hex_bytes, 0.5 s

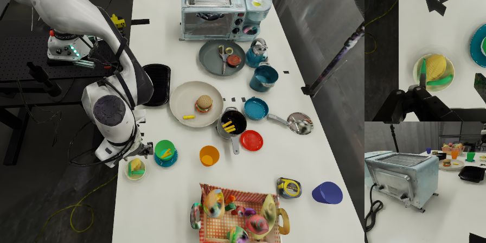R -163 729 225, -2 100 0, 99 2 12, 68. Camera 844, 1 89 45, 100 -1 0

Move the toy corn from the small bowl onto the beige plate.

7D177084F7F480783E3BA
